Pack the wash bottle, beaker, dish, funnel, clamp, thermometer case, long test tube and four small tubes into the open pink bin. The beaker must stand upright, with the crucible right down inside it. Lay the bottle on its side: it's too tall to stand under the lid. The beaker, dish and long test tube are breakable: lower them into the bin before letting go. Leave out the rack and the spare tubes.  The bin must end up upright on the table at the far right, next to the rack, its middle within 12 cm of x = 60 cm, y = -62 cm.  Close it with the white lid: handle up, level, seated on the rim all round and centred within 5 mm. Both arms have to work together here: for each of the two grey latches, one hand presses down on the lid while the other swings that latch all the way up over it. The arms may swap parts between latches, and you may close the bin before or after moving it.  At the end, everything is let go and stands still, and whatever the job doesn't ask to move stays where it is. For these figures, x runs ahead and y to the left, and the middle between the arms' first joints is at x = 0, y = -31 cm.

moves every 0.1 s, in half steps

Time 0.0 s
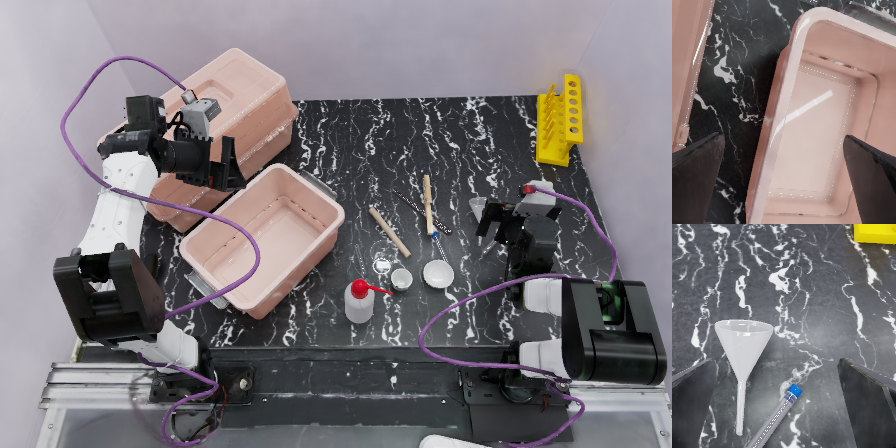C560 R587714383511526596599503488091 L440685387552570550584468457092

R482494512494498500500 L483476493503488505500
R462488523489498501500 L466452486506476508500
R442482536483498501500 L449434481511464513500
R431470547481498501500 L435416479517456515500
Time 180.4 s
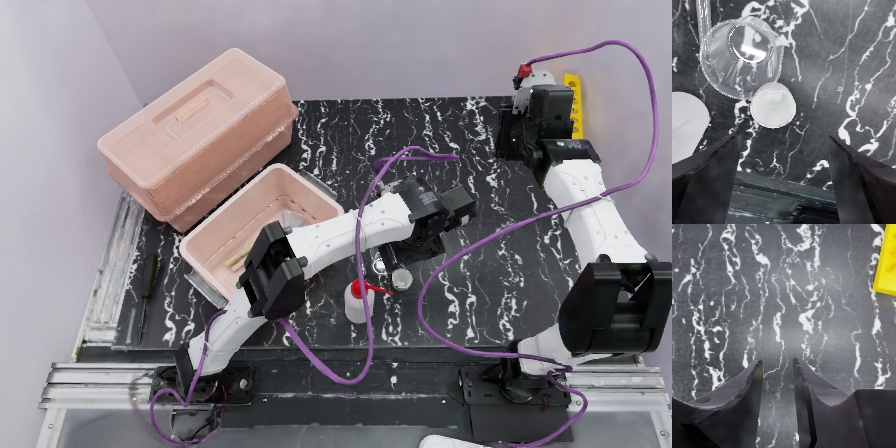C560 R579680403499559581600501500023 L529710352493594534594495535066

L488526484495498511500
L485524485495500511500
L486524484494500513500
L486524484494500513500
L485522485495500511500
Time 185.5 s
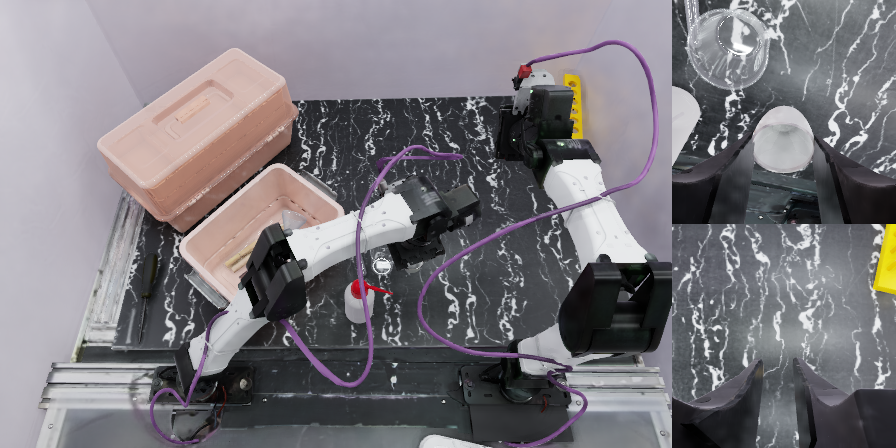C560 R579680403499559581600501500023 L531707351496594535593492535044

L494522471493498517500
L492540477493498517500
L496542484494498515500
L502536486497498512500
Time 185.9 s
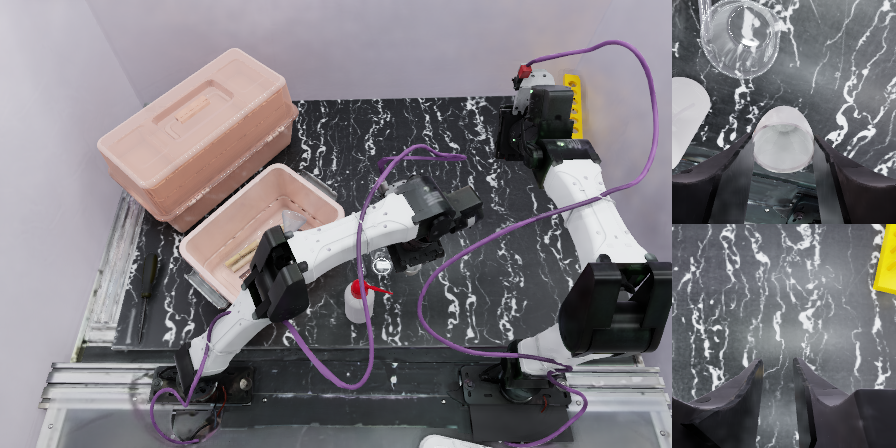C560 R579680403499559581600501500023 L530706349492594533594496535044

L503534488497498510500
L505532489498498508500
L504518493
L502504499
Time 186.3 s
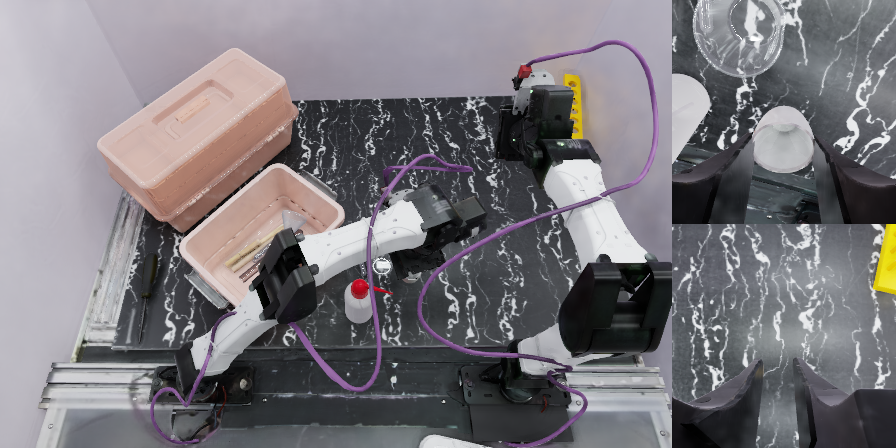C560 R579680403499559581600501500023 L531711347488594531594501535044

L501494502
L501494504
L499496504
L499496504
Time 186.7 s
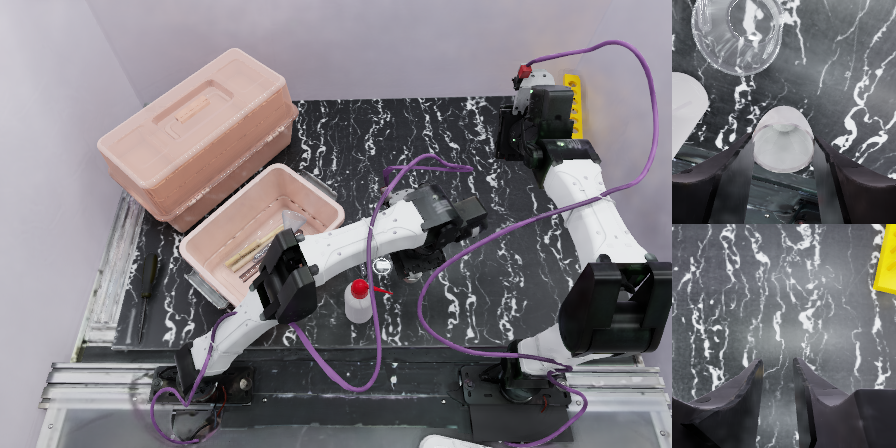C560 R579680403499559581600501500023 L531711347488594531593500536044

L499498504
L499498504
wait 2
L494478507501506498500
L490460512501510496500
L483442516502516494500
L477426523502520492500
L465424534502524494500
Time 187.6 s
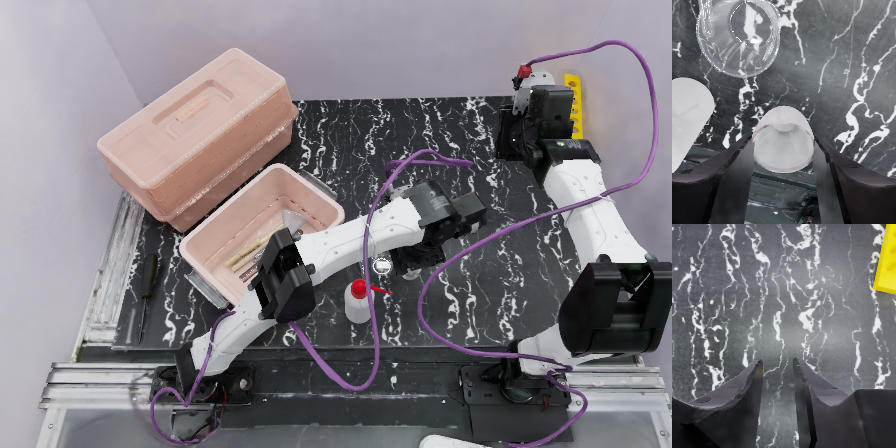C560 R579680403499559581600501500023 L530708348490594532595500530044

L456422544502526494500
L455438548501526496500
L459456542499526496500
L467474530499522498500
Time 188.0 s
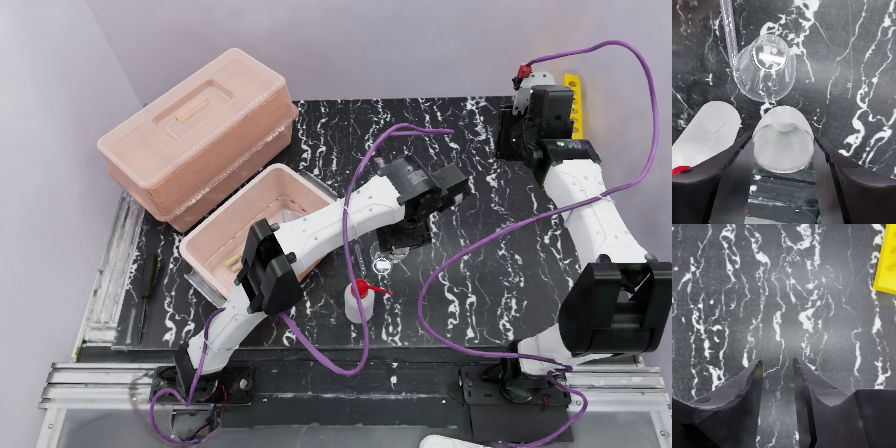C560 R579680403499559581600501500023 L523701355492594534598500521044

L473492521496520499500
L487498517497518495500
L493498517497514495500
L495496517498512493500
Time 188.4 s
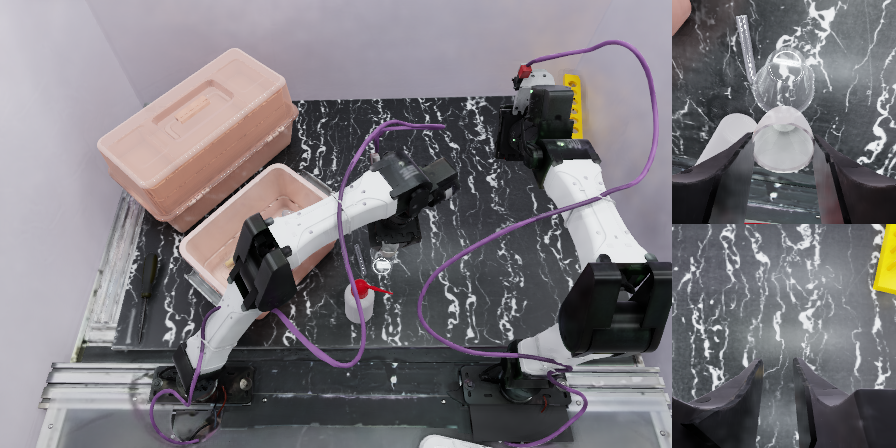C560 R579680403499559581600501500023 L519702358491594533599504515044

L497490518498510491500
L495494517498510491500
L494496515498510491500
L495492511498508491500
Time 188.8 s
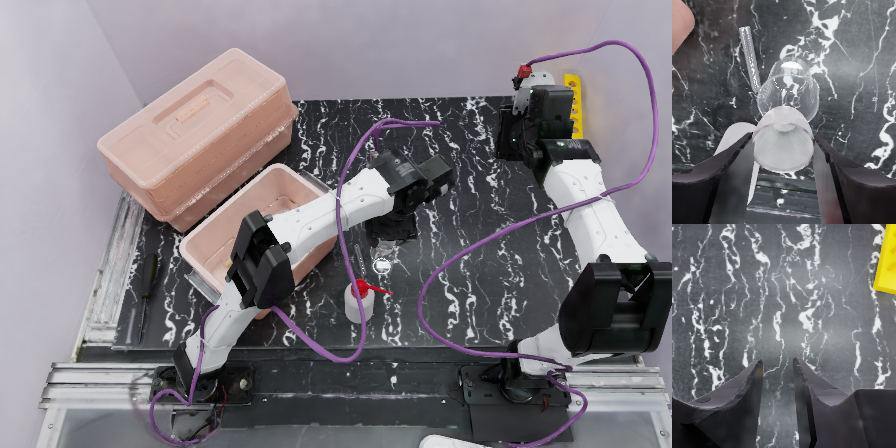C560 R579680403499559581600501500023 L518704360491594532599505512044

L500484508501506490500
L505480505501506488500
L503480503501504490500
L503482503501504490500
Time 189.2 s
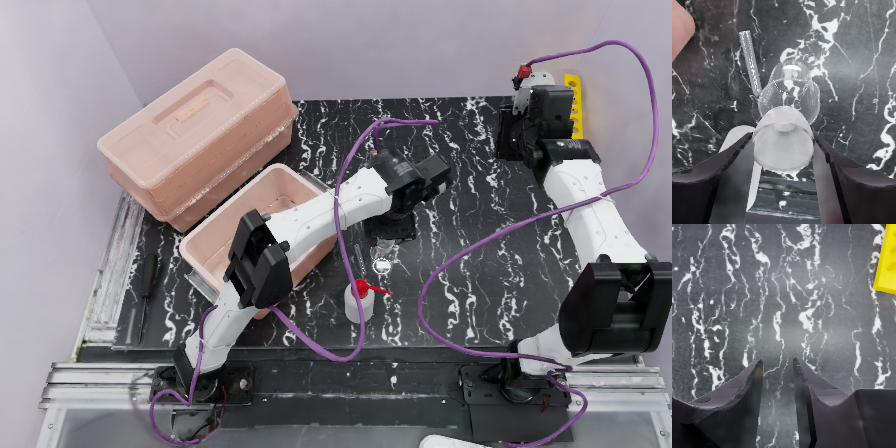C560 R579680403499559581600501500023 L518704360492594533599504511044

L503482503499504489500
L503484503498502491500
L501488502500502494500
hold
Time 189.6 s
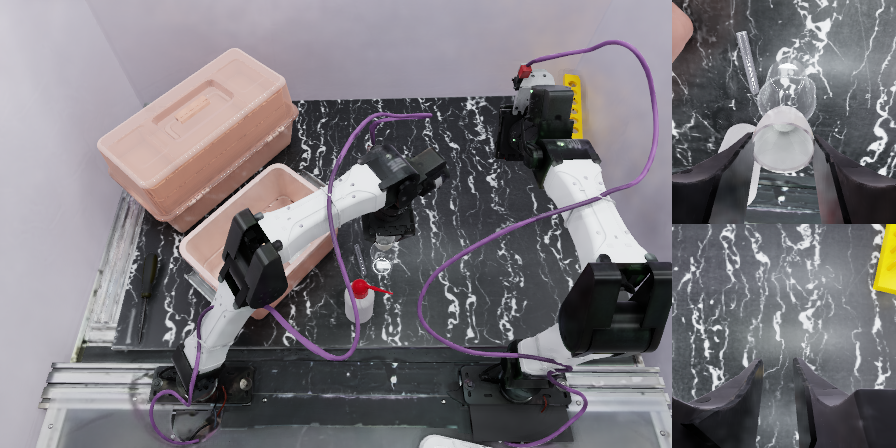C560 R579680403499559581600501500023 L518702361496594533599500510044

L502502499
L502504499
L501504498
L501504498
L501504498
L501504498
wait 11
L499510504
L500518506
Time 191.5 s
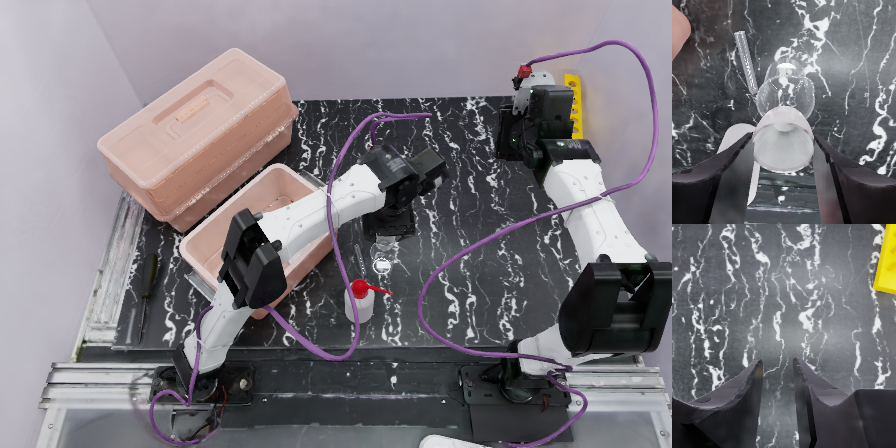C560 R579680403499559581600501500023 L518702361497594533600500509044

L502524509
L506524510
L507524510
L507524510
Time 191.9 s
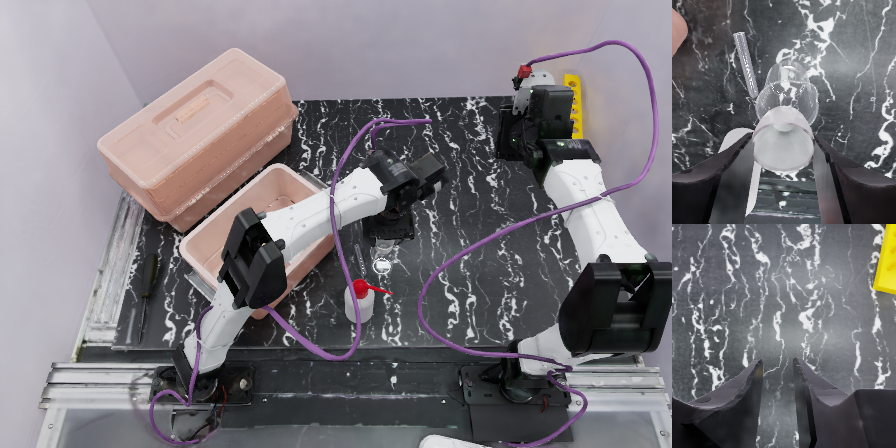C560 R579680403499559581600501500023 L518706361496595532600501509044

L506526510
L506526510
L506524510
L506520510
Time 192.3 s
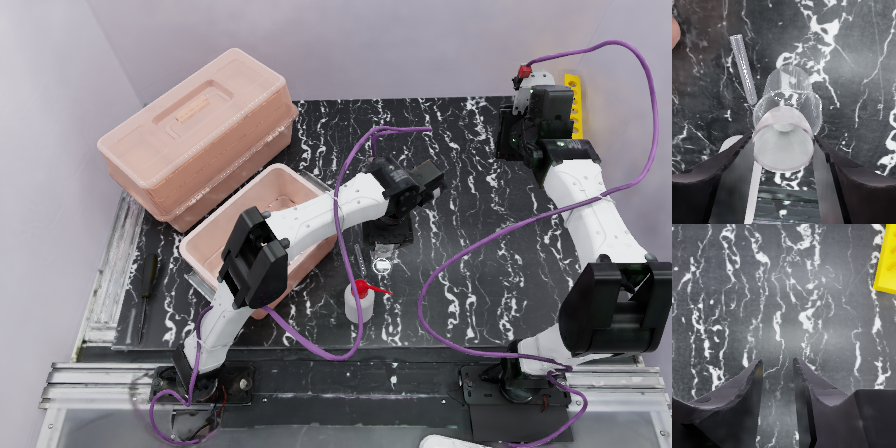C560 R579680403499559581600501500023 L518711361495595531600502509044

L506518510
L506516510
L506510510504500495500
L507506510504500495500
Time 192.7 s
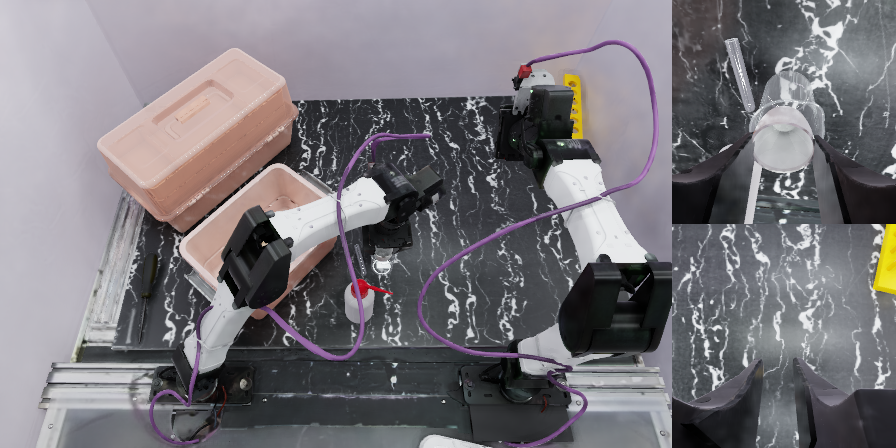C560 R579680403499559581600501500023 L518715361495595531600503509044

L506506510504500495500
L504508509
L504506507
L504504507
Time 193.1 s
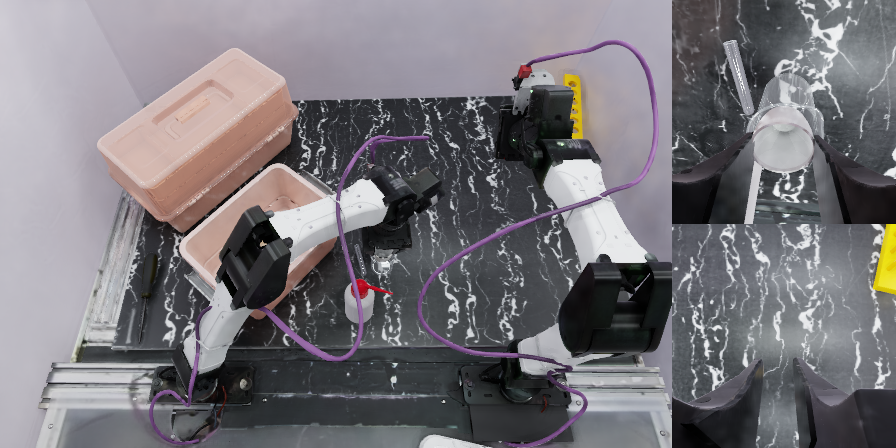C560 R579680403499559581600501500023 L518715361495595532600502509044

L506504508
L506504508501500496514
L506504508501500496511
L504504507501500496509
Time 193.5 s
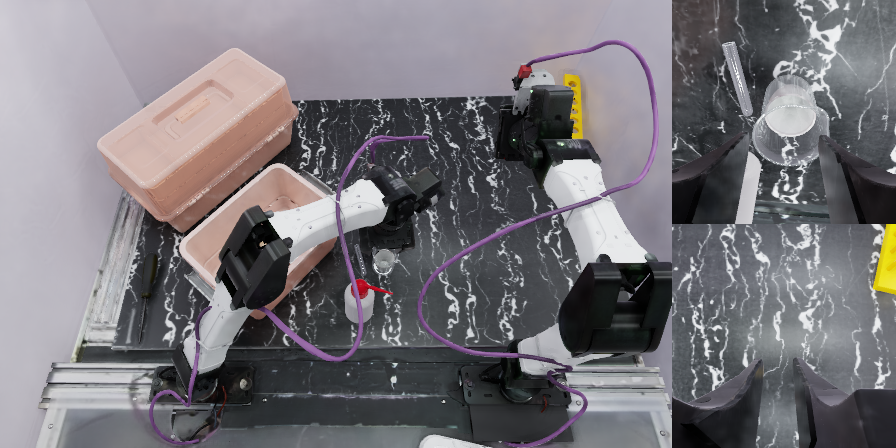C560 R579680403499559581600501500023 L518715361496594533600501509055

L505504505
L503502505
L501500504
hold
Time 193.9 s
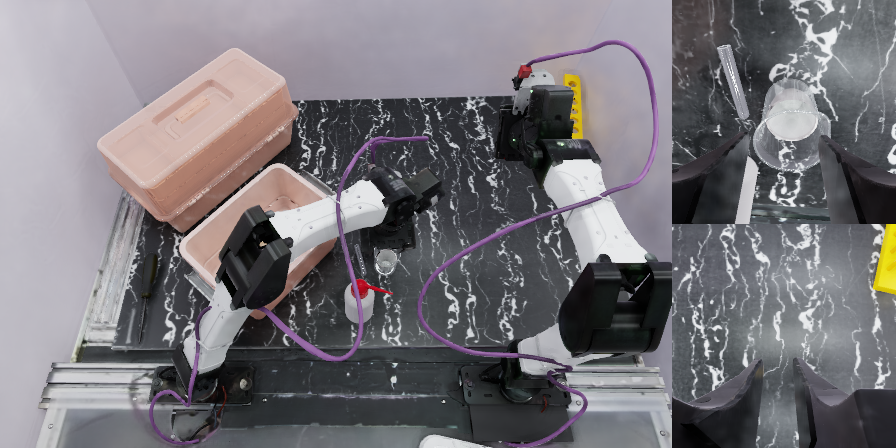C560 R579680403499559581600501500023 L519716362497594533600500510055

hold
hold
hold
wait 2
L498482499499500502494
